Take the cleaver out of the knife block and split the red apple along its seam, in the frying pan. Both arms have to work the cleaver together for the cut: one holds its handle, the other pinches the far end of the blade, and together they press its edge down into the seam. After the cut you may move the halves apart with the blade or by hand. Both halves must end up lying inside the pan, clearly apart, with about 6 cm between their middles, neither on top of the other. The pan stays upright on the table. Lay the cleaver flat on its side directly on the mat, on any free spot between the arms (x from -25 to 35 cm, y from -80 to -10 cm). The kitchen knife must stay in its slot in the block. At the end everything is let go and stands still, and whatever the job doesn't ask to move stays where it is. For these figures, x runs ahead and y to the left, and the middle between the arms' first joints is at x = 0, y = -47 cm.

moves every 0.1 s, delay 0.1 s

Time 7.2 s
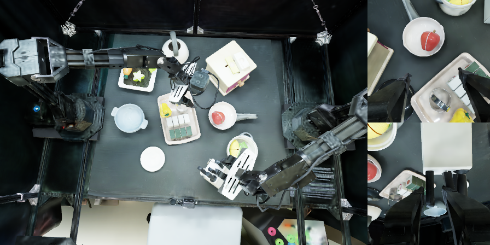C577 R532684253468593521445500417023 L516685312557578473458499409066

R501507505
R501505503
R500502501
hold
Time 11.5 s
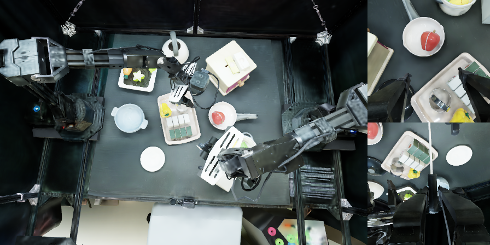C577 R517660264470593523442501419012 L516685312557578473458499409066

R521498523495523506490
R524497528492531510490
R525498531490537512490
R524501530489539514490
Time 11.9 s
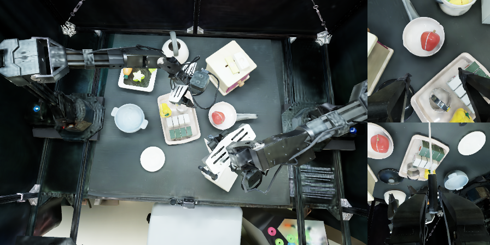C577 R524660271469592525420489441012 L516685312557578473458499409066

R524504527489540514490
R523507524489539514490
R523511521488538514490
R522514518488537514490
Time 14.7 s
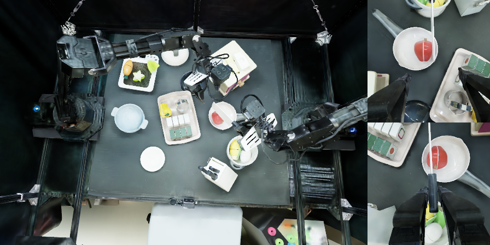C577 R549689286454581536576515563011 L527687314532577445426484435066

R502506501 L503498503
R502506502 L503498503
R502504501 L503497504
R501502500 L502498503
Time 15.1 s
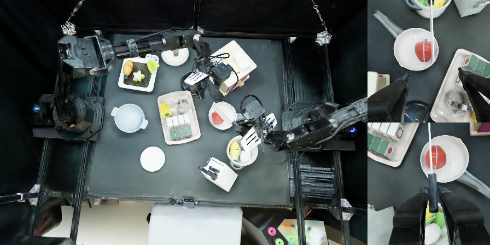C577 R549690286455581537576513564011 L527687315532577444426484435066

L501499502
hold
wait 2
R501507503501499499490 L502508501502501498500
R502513507502499497490 L504514502503501496500
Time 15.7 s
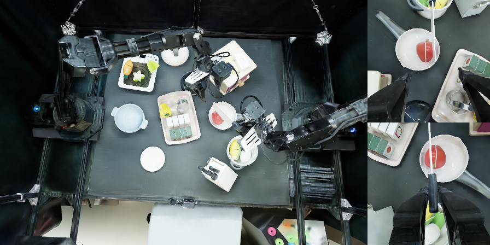C577 R549691286455581537576513564011 L528687315533576444425485435066

R501513506 L506521496502501497500
R501510506 L505523490
R500506505 L503519489
R501505504 L503516485
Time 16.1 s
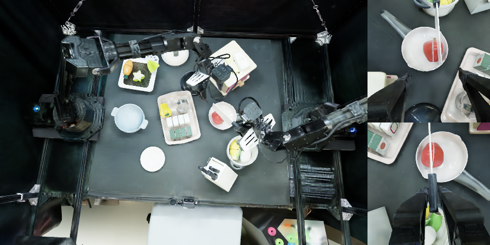C577 R550695287456582537575510566011 L530692316536576446425490435066

R500504504 L503515485
R500503503 L502514485
R500503504 L501513487
R500502503 L500510489
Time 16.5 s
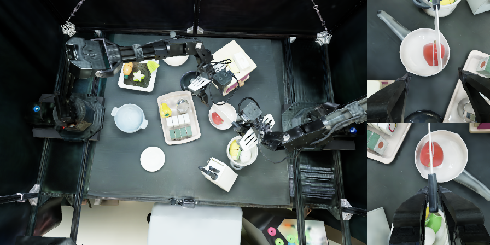C577 R550696287456582537575510566011 L532695314536576446425490435066

R500501503 L500509490500500502483
R500501503 L500510489500501502483
R500500503 L500511488500501502491
R500500503 L500510488
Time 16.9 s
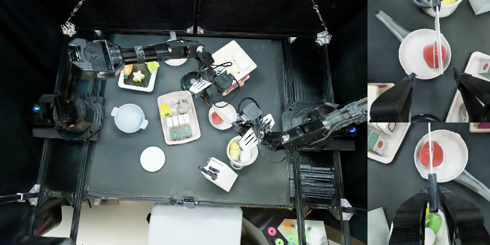C577 R550697287456582537575510566011 L533697312536576446425490435050

R500500503 L499507490
L498505493
L498504494
L498504494
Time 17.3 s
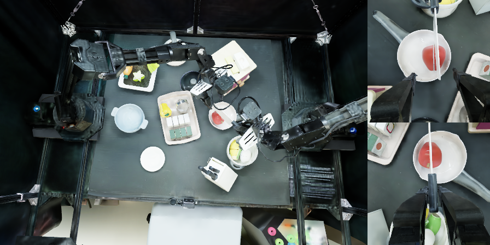C577 R550697288457582538575510565011 L533699311536576446424490435050

L498504495
L498503496
L499501499
hold
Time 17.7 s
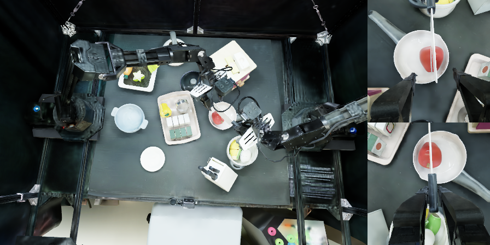C577 R550697288457582538575510565011 L533699310535577446424489436050

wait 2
R500500500 L501502499500500500493
R501501500 L502504498499500500493
R501502500 L502505498499500500490
R501502501 L502503499500500499493
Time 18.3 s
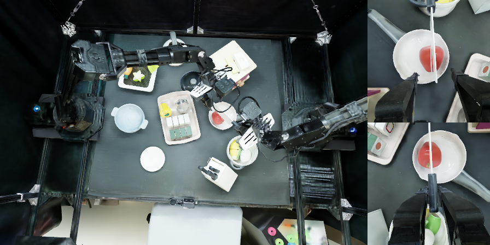C577 R551697288457582538575510565011 L533700310534577446424488435043

R501502501 L502502499500500499491
R500502500 L501503499500500499494
R500503500 L500503498500500499490
R500503500 L500504498500501500493
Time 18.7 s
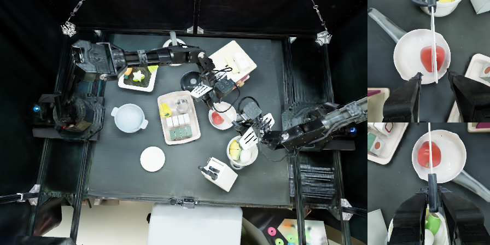C577 R551698288457582538575510565011 L533701310535577446425489435031

R500504500 L500503498499501500490
R500505500 L500503498499501500493
R500506500 L501503499500501499491
R500506500 L501504499500500499494
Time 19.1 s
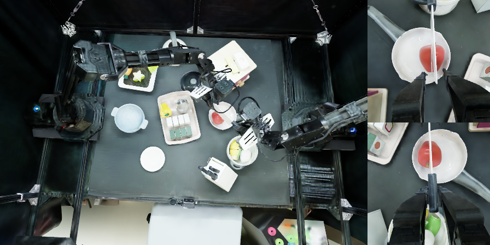C577 R551698288456582538575510565011 L533702310535577446425488435020

R500504500 L501503499
R500500500 L500500500
R500500500500500500490 L500500500
hold
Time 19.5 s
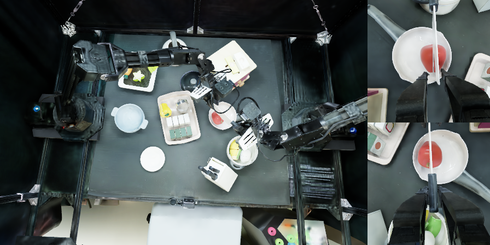C577 R550699288456581538575511565011 L533703310535577446425489435016

hold
R500501500 L500501500
R500502500 L500502500
R500504500 L500503500
R500505500 L500504500
R501505500 L500503501
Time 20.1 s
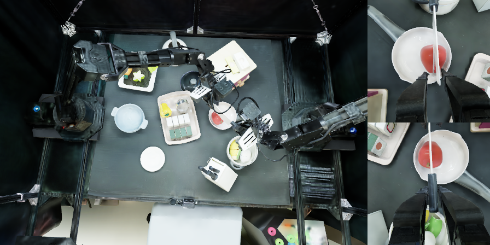C577 R550699288455581537575511565011 L533703309535576446425489435016

R500500500500500500490 L500500500
R500500500
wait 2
R501499500500500499490 L500499500500500500504
R501497500501500498490
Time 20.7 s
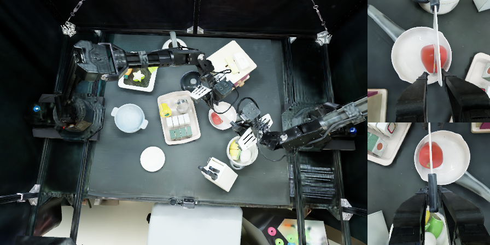C577 R549699288455581538575511565011 L533704309535576446425489435016

R502494501 L500498499
R502492501 L500498499
R500493500 L500498499
R499495499 L500498499
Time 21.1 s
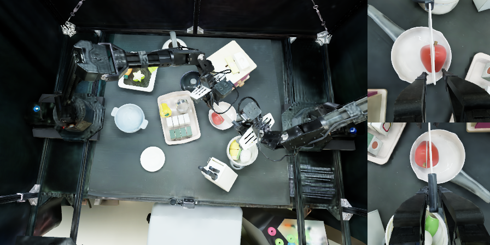C577 R551698289457582538575509565011 L533704309535576446425489435018

R499498499 L500498499
R499500499 L500498499
L500498499
L501498500
L501497500
